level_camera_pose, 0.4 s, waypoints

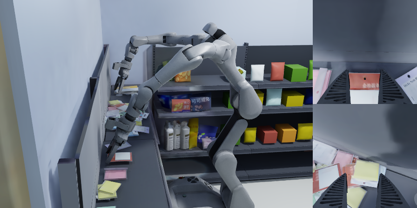R -299 701 2231, -34 93 -16, -44 0 90, 88. L -251 798 1393, -48 87 -4, -13 -2 99, 88. Camera 827, 0 34 94, 100 0 0
R425675808466593484456500590088 L437699598452587496487498599088

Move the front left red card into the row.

L437701598452587496487498599101
